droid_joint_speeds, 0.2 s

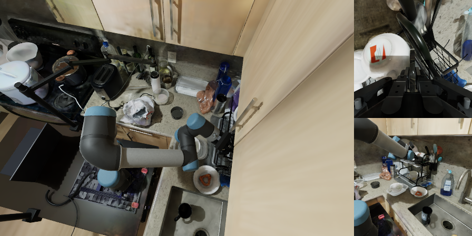R joints -224 -78 104 -168 -113 44, 517 -449 373, 25 -78 -57, -92 -2 -38, 9. Camera 144 -368 1198, 35 28 -89, 64 -77 1

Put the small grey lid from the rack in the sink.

[0.01, -0.11, 0.01, 0.10, 0.00, 0.00, 1.00]
